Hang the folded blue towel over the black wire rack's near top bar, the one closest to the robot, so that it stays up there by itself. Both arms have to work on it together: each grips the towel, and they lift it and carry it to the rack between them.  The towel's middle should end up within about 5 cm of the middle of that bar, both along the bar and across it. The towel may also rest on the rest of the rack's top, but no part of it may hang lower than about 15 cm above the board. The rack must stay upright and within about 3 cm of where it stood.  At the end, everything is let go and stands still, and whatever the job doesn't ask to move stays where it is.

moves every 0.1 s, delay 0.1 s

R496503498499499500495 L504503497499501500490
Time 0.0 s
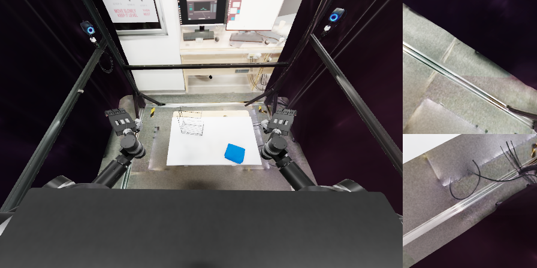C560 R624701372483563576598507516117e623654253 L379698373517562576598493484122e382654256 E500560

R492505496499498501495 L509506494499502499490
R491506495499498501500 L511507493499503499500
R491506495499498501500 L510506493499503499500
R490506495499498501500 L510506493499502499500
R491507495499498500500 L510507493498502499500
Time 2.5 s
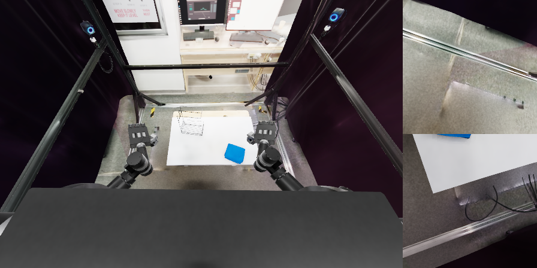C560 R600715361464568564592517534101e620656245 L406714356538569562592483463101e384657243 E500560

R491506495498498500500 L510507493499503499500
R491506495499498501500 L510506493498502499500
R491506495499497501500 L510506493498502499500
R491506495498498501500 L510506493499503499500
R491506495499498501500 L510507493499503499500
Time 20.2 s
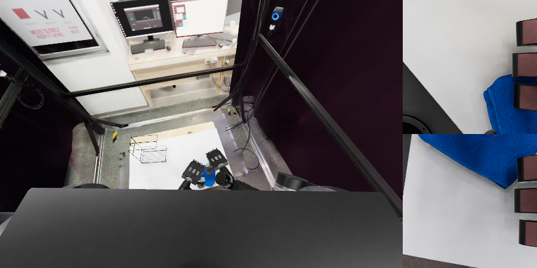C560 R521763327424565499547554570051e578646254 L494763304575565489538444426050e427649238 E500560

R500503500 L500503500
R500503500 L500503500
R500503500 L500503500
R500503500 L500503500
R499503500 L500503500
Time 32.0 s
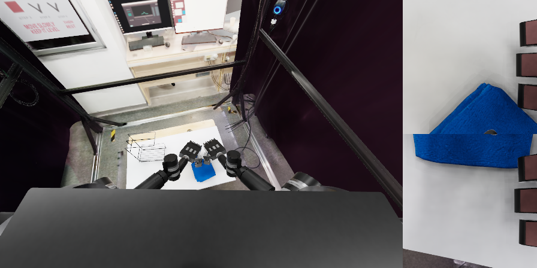C559 R515742341424565497544555571051e581639258 L487742336576565493541444428055e419641254 E500560

R499505493 L498506488500499501500
R498505492500498500500 L498505488500498501500
R498506491 L499505487
R498506492500498500500 L498506487500498500500e494504495
R498505492 L498506487
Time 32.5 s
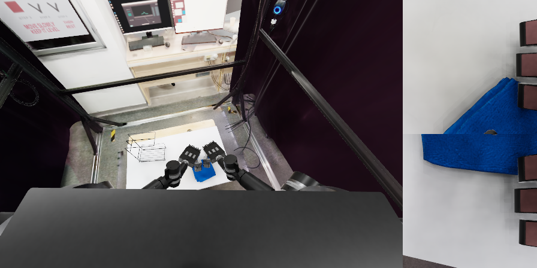C559 R514745337424565494542554573051e582639258 L486745329576565495543444429055e418643250 E500560

R498505493500498499500 L499505488
R499508496 L499508493
R500510499 L500510498
R500507501 L500507501
R500505501 L500505501
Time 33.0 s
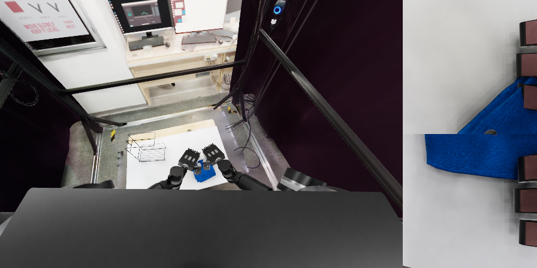C559 R514749334425565493540555573051e580639260 L485749326576565496544444430055e417643250 E500560

R502503497500502500500 L500503504500501500500
R505501493501503499500 L500501508500503500500
R504501490500505501500 L501500510500505500500
R503501490499505501500e499504484 L501500510500505500500
R503501491499504500500e497503485 L501501510501504500500
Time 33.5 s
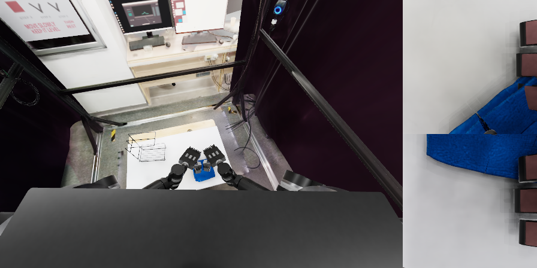C559 R515749332425566497544554572051e580639257 L486750329576565492540444427055e418642254 E500560

R502501490499505501500 L503501509500504500500
R501495494500503500500 L502494506
R500490498 L500488502
R500492505 L499493503
R500496511 L499497508
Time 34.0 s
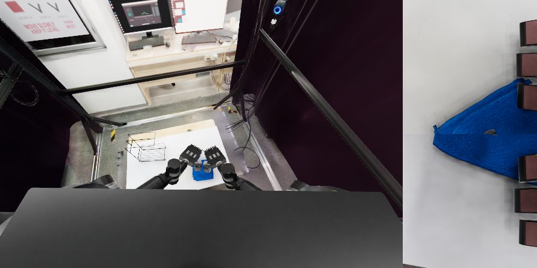C559 R516747330425566500548553570051e580641250 L487747332575565488537445425055e417642255 E500560

R499497513 L499497510
R499497513 L499497509
R499497512 L499497509
R499497510 L500498508
R500498508 L500498506
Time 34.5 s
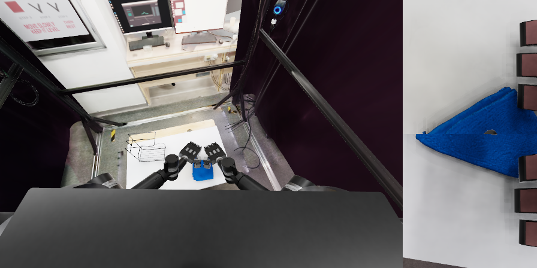C559 R516745336425566501548554569051e579639255 L486745337575565488537444426055e418641258 E500560

R500499508 L500498506
R499498508 L500498506
R499498507 L500498505
R500499506e503500507 L500499504
R500499506e504500507 L500499504
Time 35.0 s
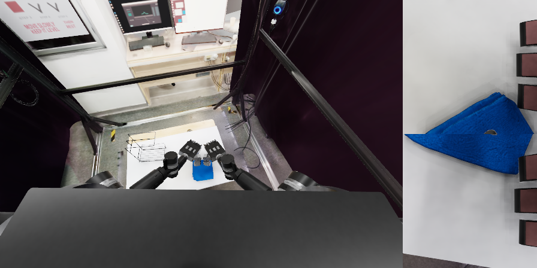C559 R516744340425566501548554569051e578638258 L486744340575565488537444426055e418640260 E500560

R500499506 L500499504
R500499504 L500499504
R499499504 L500499503
R499499504 L500499502
R500499503 L500500502
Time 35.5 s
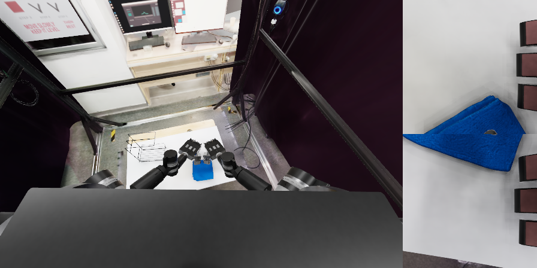C559 R516743343425566501548554569051e578637261 L486743342575565488537444426055e419640261 E500560

R500500502 L500500502
R500500502 L500499502
R499500503 L500500502
R499500502 L500500502
R500499502 L500499502
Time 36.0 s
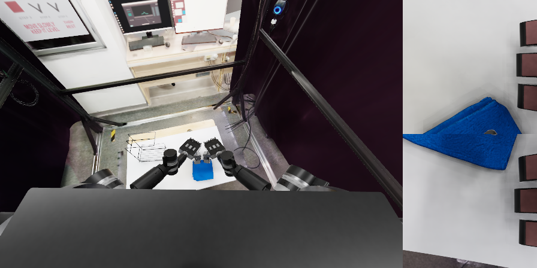C559 R516743344425566501548554569051e578636263 L486743343575565488537444426055e419639262 E500560

R500499502 L500500501
R500500502 L500500501
R499500502 L500500502
R499500502 L500500502
R500500502e504501504
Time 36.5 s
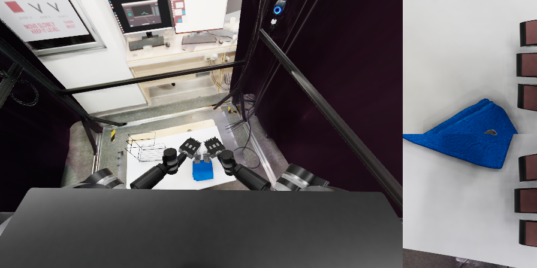C559 R515743345425566501548554569051e577636264 L485743344575565488537444426055e419639262 E500560

R500500502e504501503 L500500501
R500499503 L500500502
hold
hold
Le496502502
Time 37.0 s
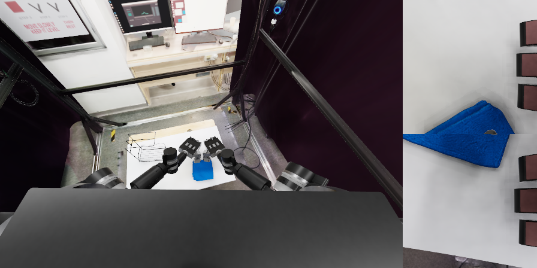C559 R515742346425566501548554569051e578635265 L485743345575565488537444426055e419639263 E500560

Le496502502
hold
hold
hold
hold
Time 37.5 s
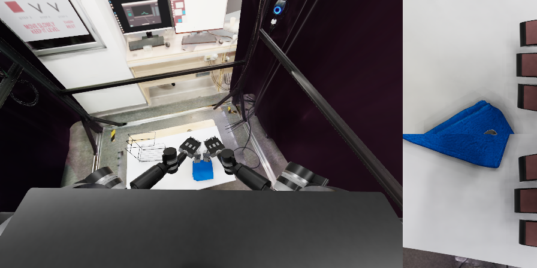C559 R515742346425566501548554569051e578635265 L486743345575565488537444426055e418639264 E500560

hold
hold
R499503500500498501500 L499502498501499500506
R498505499 L497504497501497500506
R499505500500497499500 L497505496
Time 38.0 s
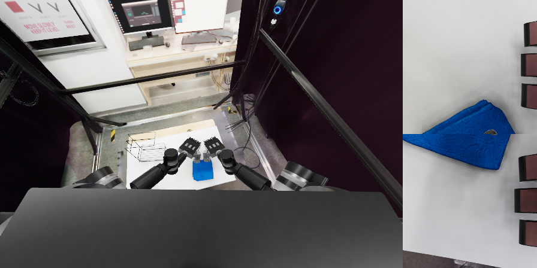C559 R515743346424565500546555569051e578635266 L485743344576564490538444426060e418639263 E500560

R497504500500496499500 L498505496500498501500
R498504501501497500500 L498504497
R499504500501497499500 L499503498500498500500
R499503500e496498503 L499503498
R499502501 L500503499500500500491
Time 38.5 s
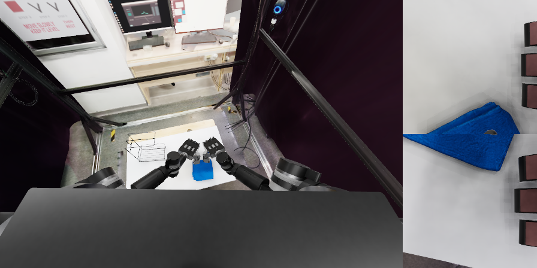C559 R514745346424565496543555572051e575633268 L484744343576565493541445428060e418640262 E500560

R500503501 L500504499500500500491
R500504500 L500504499
R500504500 L500503500
R500503500 L500503500
R500503500 L500504499
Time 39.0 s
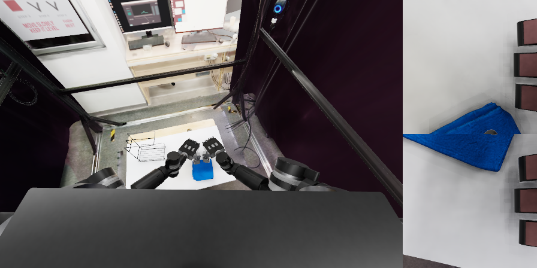C559 R511750347424565496544554572051e571638269 L481750344576565493541445427051e415645263 E500560

R500503500 L500503500
R500503500 L500503500
R500503500 L500502500
R500503500 L500503500
R500503500 L500503500
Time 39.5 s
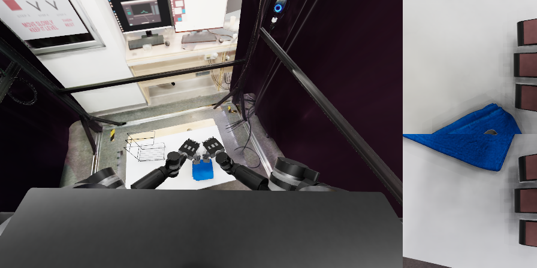C559 R511750347424565496544554572051e571638268 L481750344576565493541445427051e415645263 E500560

R500503500 L500503500
R500503500 L501503500
R500503500 L500503499
R500503500 L500503499
L500502500
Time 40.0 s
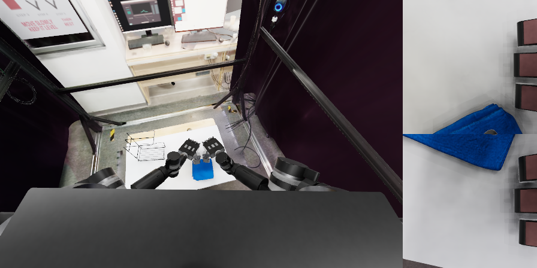C560 R516750345424565496543554572051e576638268 L486750342576565493541445428051e420645261 E500560

Le497501504
hold
hold
L500502499
L500503499
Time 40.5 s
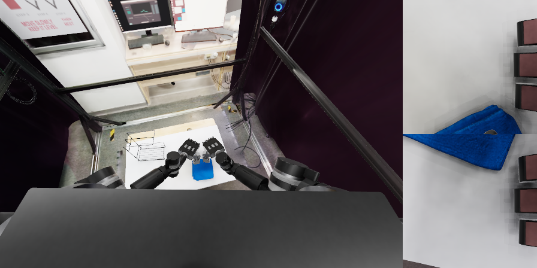C560 R516750345424565496543554572051e576638268 L486750342576565493541445428051e420645262 E500560

R501501500 L500502500
R501502500 L500502500
R500502500 L500502500
R500502500 L500502501
R500503500 L500502501
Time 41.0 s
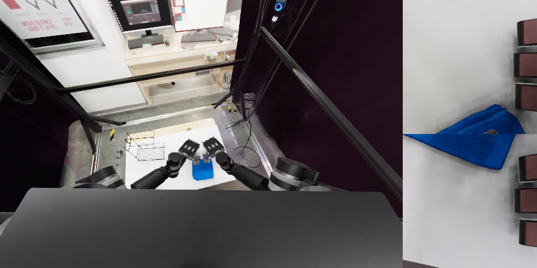C560 R516750345424565496543554572051e576638268 L486751342576565493541445428051e420645262 E500560

R500503500 L500502500
R500502500 L500502500
R500502500 L500503500
R500503500 L500503500
R500500500 L500500500
